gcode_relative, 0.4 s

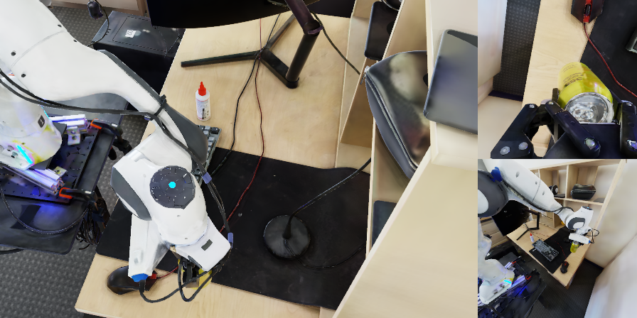R 547 -344 171, 1 7 -100, -20 98 6, 66. Camera 697 -734 1120, -8 58 -81, 99 16 1

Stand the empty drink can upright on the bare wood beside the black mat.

G91 G1 X2.9 Y-16.3 Z-38.4 A0.1 B0.1 C-2.3 S65.8
